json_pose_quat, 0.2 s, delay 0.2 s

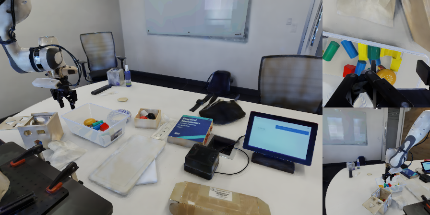R 475 278 187, 1 -1 -100, -19 98 -2, 66. Camera -61 -625 642, 76 47 -45, 52 -86 -3
{"arm": {"position": [0.475, 0.278, 0.187], "rotation": [0.003, -0.098, 0.995, -0.008], "gripper": 0.066}}

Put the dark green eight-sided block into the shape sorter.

{"arm": {"position": [0.507, 0.235, 0.165], "rotation": [-0.001, -0.089, 0.996, 0.001]}}
